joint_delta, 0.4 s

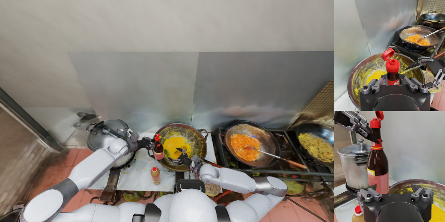R joints -6 35 -43 137 78 -23 29, 420 57 419, 63 69 -34, 74 -67 1, 89. L joints 58 36 -27 -123 -104 14 25, 442 148 521, 48 -66 -59, -81 -59 0, 27. Camera -83 59 1382, 68 3 -73, 2 -100 -2

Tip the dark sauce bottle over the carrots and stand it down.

R500500500500500500500501 L584513425513481482469473
